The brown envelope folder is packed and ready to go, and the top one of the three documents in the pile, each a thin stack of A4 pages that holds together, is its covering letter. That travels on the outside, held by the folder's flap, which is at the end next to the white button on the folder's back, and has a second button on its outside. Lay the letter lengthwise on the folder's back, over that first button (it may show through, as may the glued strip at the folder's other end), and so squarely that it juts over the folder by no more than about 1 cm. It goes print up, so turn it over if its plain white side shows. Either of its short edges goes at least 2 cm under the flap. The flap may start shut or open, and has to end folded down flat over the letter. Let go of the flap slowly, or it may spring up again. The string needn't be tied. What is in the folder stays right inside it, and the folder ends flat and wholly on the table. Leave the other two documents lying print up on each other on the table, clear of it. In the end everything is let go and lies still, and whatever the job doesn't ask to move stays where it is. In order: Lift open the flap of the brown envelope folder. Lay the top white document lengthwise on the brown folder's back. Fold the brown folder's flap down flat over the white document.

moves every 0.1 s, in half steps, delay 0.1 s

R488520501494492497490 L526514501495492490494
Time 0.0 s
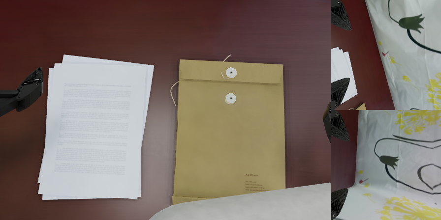C575 R584657305501523597600497500092e581634155 L439663321529559575593502462093e436652203

R478538502485484495490 L555526503492484479494
R480530502487486495491e558496515 L557518503494488480495
R482526504489486495486e560494516 L555518503492486481491
R474540502485482493489 L559524504492482477493
R480532502489486495492 L555516505494488480495
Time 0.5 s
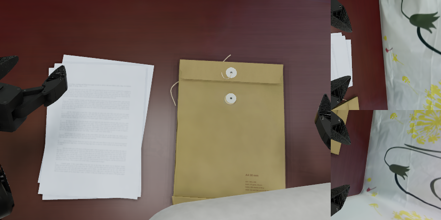C575 R580665305492533594599494510080e590634158 L447669321528561574596488474086e445655206

R478528504490486497486 L548520501492486483492
R474540502485482495488 L557524503492482479494
R480528504489484495491 L542526498490482481495
R480530504487486495486 L550530497488478475492
R474538502485482495489 L558536498485474471493
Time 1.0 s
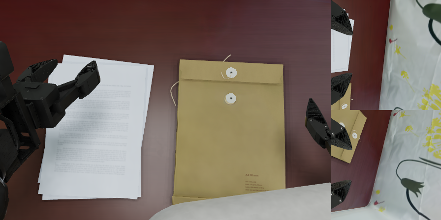C575 R575675305480545587596492526061e599636164 L463673323530560574594470485075e449655205

R478526504490486497492 L548534495488478477495e491492473
R480530504489486495487 L552538493488484477492e493490471
R472540503485482495489 L562538496488484477494
R480530502489486495492 L550530495490488483495
R478528504489486495486 L558526494490488481492e498494484
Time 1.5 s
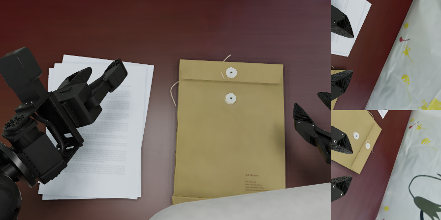C575 R569684305472556578592492539044e606637172 L474680323528561574588453505066e448654199

R474540502485482495488 L560532498490484477493e497494486
R480528504490484497492 L556530495490490483495
R480530504487486495487 L556528495490488483492
R474540502483482494489 L562528502490482477494e501498494
R478528506489484495492 L556528495490490481495e492498497
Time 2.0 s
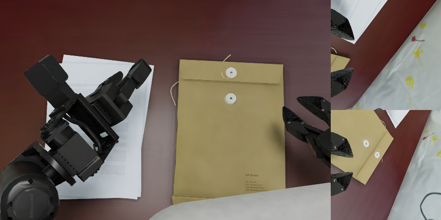C575 R564693305465566567586494551029e611639183 L486686324529561574577439520057e451653196

R482528506489486495486 L556528493490490483492
R476540500485482495488 L560530498490484479493
R480530504489486495492 L556526497492488481495e500502504
R482532504489486495487 L556526497492488481492e499504508
R476538502485482495489 L562530498490484479494
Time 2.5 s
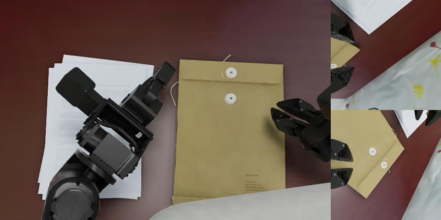C575 R558703305459575552577498564009e615640196 L501693324530561573559428536046e452653197

R484532504487486495494 L556524497490490483495
R492510505496494496500 L554522499492490483492e504506518
L551524503492484481493e500508522
L556526495492490483495
L536512497495496490500
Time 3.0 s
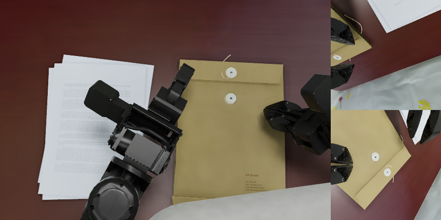C575 R555707305457579544572500570000e615641204 L513700324531561573541422548036e454654200

L526510499495494492494e494506519
L524510504497492490494e490506521
L530512497497496492495
L524508498497496492500
L518506500497496494500e492504519
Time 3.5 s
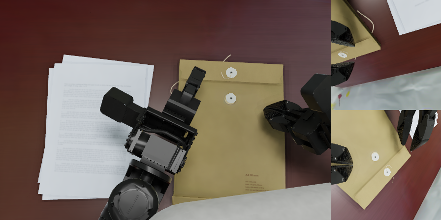C575 R555707305457579544572500570000e616641204 L520703324531561572532421553030e456655203

L514504503498496496500e478506526
L514504501498500498500
L516504498498500496500
L510506499498498496500
L512504501500496496500e480504524
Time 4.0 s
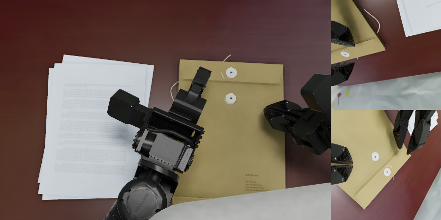C575 R555707305457579544572500570000e616641204 L523704324532562572527421556030e454656206

L508502501e469506533
L508500499
L506498499
hold
hold
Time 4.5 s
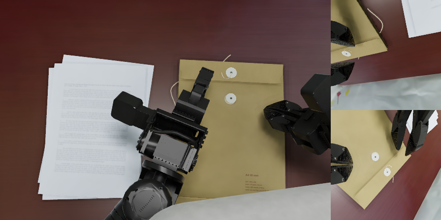C575 R555707305457579544572500570000e616641204 L524705324531561572525421556030e451657210

hold
R500512498 L500512502
R500524496 L498522502
R499528494 L496524500e476502522
R497524492 L496518502e471502531
R497518494 L500514502
R497514494 L502510500
